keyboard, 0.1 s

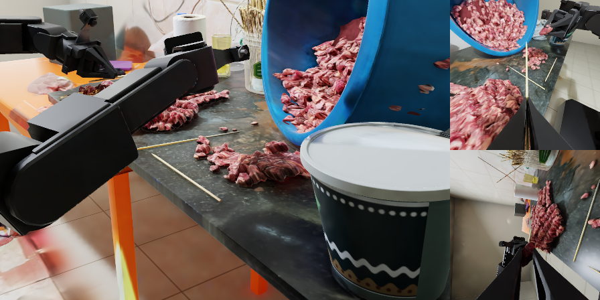R -81 202 919, -22 16 96, 20 97 -12, 17. L -247 257 1063, 85 36 -39, -41 -3 -91, 3. Camera 389, 0 38 92, 100 0 0

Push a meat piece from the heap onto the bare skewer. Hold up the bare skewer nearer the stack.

R> x15 L> a2 w1 e1 x3
